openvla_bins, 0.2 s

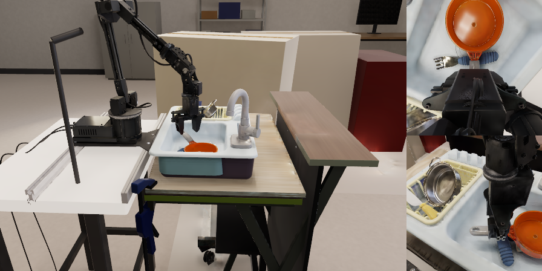R -43 -22 896, -2 92 38, -88 16 -45, 40. Camera 421, -1 -92 -39

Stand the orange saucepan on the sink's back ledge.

128 128 128 128 128 128 188
